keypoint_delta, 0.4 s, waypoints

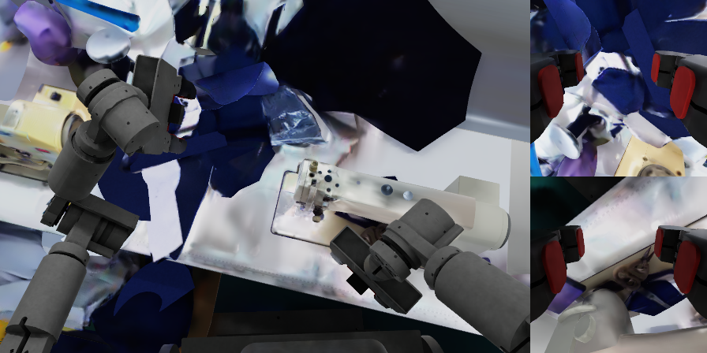R 238 1058 167, 13 98 12, -69 1 72, 106. L -192 958 527, 9 92 39, -24 40 -89, 106. Camera 1126, 1 93 37, 100 -1 0

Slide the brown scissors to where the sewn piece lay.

R498499501499500499499499499 L465502448539496481454514495
